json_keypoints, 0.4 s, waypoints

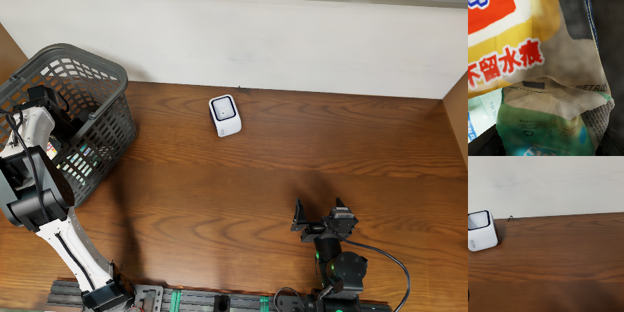R 241 -229 185, 99 11 -7, 10 -99 -8, 98. L 417 467 87, 23 5 -97, 69 -71 12, 52. Camera 1 -30 847, 48 2 -88, 7 -100 1
{"right": {"points": [122.1, -242.3, 194.0, 235.0, -170.8, 189.7, 247.1, -288.0, 180.3]}, "left": {"points": [389.6, 460.4, 203.5, 441.5, 441.0, 91.2, 391.8, 492.2, 82.4]}}

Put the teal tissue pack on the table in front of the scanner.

{"right": {"points": [122.1, -242.3, 194.1, 235.0, -170.8, 189.8, 247.1, -288.0, 180.4]}, "left": {"points": [389.9, 459.8, 203.4, 436.3, 444.9, 90.2, 397.7, 485.0, 83.0]}}
